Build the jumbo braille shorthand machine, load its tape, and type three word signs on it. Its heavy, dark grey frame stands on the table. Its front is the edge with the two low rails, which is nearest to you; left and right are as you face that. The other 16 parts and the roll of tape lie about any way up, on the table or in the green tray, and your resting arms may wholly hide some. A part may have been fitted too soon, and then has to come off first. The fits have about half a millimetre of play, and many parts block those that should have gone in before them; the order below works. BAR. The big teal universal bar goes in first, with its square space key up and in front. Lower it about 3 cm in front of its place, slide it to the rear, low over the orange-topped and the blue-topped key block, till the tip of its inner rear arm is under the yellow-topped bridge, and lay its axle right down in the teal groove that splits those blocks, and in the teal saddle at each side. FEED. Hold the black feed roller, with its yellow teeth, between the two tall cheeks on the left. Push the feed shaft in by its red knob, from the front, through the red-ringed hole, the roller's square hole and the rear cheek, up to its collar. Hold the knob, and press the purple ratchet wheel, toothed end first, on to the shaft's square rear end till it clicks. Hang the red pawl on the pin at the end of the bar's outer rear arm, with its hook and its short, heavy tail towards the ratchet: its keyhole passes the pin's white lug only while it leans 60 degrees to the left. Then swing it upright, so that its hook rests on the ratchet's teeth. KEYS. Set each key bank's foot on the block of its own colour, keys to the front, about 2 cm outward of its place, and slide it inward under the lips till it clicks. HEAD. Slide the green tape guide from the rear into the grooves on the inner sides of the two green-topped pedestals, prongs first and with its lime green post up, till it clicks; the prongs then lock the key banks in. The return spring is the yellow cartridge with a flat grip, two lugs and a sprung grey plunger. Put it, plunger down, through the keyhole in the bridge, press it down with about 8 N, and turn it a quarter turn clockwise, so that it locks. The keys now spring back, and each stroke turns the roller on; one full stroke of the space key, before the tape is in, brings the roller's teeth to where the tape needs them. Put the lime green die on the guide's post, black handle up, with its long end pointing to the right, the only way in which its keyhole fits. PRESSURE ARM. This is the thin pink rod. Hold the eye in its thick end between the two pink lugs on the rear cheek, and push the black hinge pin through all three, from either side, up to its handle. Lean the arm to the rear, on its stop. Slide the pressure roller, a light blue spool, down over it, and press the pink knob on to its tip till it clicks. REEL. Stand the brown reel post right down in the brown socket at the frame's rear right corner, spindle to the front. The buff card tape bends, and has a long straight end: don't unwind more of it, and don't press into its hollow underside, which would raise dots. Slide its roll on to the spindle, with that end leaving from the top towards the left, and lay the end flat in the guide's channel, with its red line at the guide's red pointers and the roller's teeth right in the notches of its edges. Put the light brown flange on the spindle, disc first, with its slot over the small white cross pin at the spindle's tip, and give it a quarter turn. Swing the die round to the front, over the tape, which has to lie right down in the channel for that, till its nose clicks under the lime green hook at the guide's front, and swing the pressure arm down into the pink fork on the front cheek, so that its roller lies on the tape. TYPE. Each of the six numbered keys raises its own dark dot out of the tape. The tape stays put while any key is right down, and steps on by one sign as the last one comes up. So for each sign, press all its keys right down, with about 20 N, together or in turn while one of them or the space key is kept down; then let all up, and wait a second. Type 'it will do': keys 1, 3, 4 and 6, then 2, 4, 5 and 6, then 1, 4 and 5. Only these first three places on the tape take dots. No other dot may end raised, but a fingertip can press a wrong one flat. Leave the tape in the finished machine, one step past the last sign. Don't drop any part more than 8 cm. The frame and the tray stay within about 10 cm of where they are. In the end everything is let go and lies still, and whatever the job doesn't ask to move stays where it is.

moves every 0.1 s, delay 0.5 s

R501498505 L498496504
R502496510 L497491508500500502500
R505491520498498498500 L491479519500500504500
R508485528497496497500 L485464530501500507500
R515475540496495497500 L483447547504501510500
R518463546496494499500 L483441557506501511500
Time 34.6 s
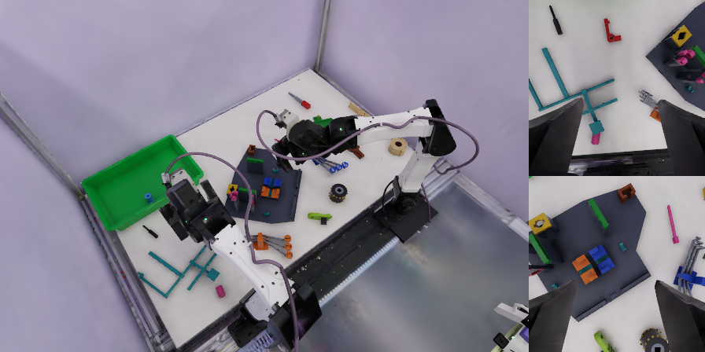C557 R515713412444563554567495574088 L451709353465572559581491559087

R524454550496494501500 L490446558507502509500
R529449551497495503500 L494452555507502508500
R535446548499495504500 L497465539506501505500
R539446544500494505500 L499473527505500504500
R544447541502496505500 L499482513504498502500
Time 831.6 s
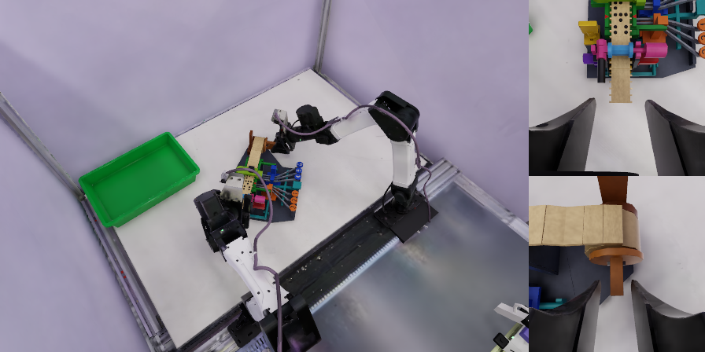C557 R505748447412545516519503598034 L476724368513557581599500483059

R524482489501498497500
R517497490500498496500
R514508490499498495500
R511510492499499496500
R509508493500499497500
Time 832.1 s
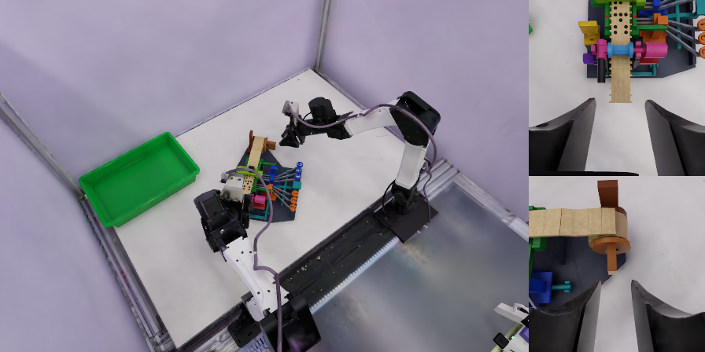C557 R513735448411542519521500598034 L476724368513557581599500483059

R509506494
R508506494
R507504495
R504500498
R501497500
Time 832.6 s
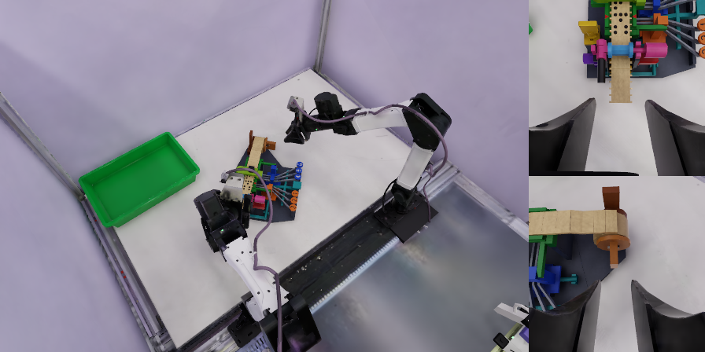C557 R516731446411543518520501598034 L476724368513557581599500483059

hold
hold
hold
hold
hold
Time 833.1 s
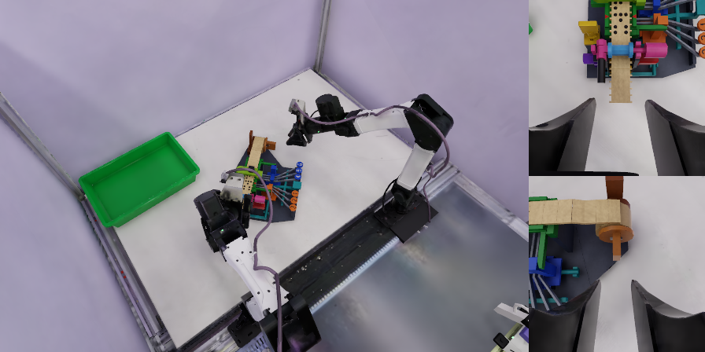C557 R519732445412545517519500598034 L476724368513557581599500483059

hold
hold
hold
hold
hold
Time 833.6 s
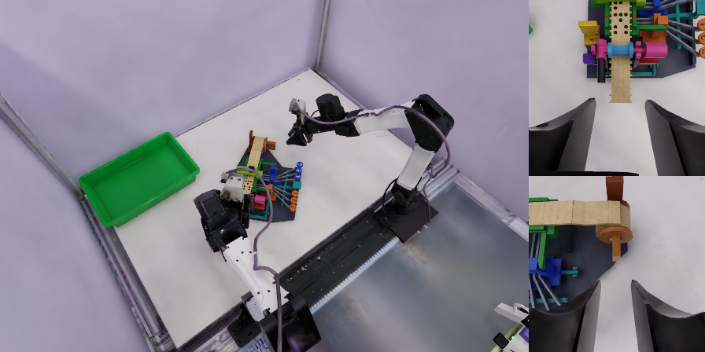C557 R519732445412544517519500598034 L476724368513557581599500483059

hold
hold
hold
hold
hold
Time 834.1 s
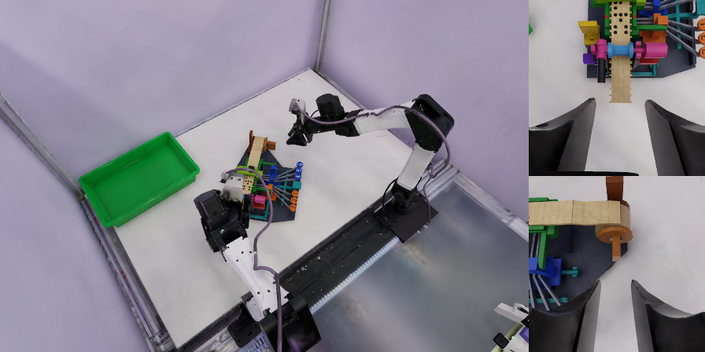C557 R519732445412544517519500598034 L476724368513557581599500483059

done
